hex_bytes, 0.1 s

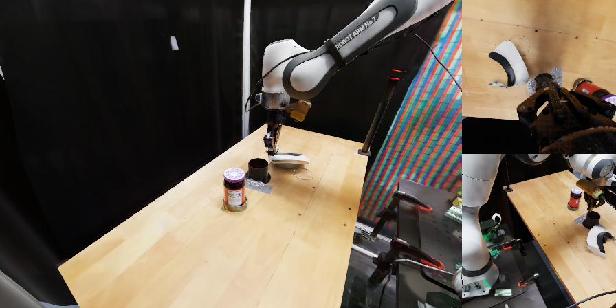R 145 349 589, 4 100 -3, -47 -1 -88, 11. Camera 486, -1 52 86, 100 1 0

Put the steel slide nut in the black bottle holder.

77B7EF8757F77D281DFF4
